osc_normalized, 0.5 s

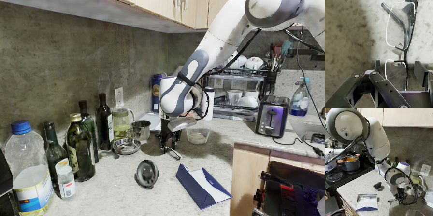R 607 -102 9, 0 -1 -100, 37 93 -1, 54. Camera 224 578 474, 50 -81 -31, -85 -53 1

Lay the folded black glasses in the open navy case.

[0.002, 0.001, 0.005, -0.002, -0.005, -0.011, 0.99]
